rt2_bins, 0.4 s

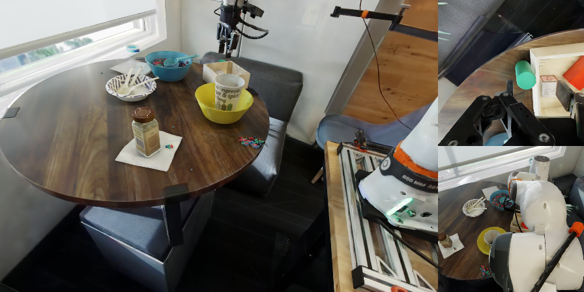R 616 -331 90, 2 0 -100, -70 71 -1, 58. Camera 365 513 371, 19 -73 -66, -93 -34 11

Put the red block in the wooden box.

0 128 128 128 128 128 128 87
